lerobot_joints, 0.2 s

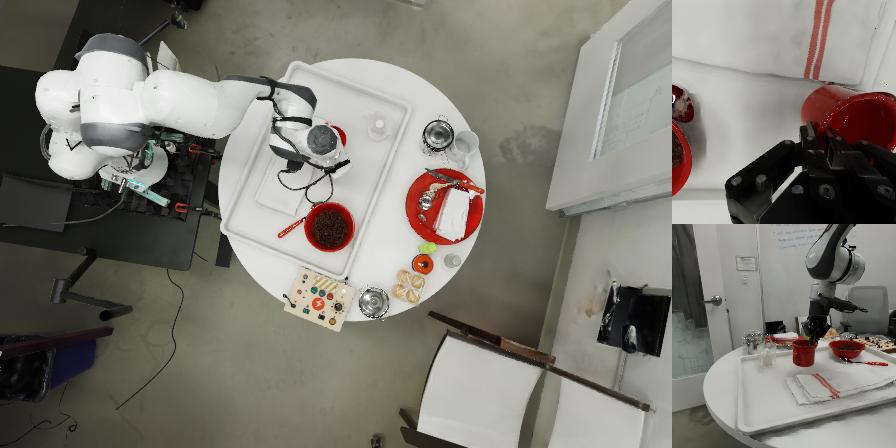R joints -2 28 10 -117 12 145 -1, 594 112 111, 0 19 -98, 1 98 19, 6. Camera 675 -247 1351, -2 11 -99, 99 15 0
{"j1.pos": -1.8, "j2.pos": 27.7, "j3.pos": 9.8, "j4.pos": -117.2, "j5.pos": 11.9, "j6.pos": 145.2, "j7.pos": -1.3, "grip.pos": 8}

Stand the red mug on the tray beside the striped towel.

{"j1.pos": 1.7, "j2.pos": 24.6, "j3.pos": 11.0, "j4.pos": -121.2, "j5.pos": 12.5, "j6.pos": 147.3, "j7.pos": 2.8, "grip.pos": 0}
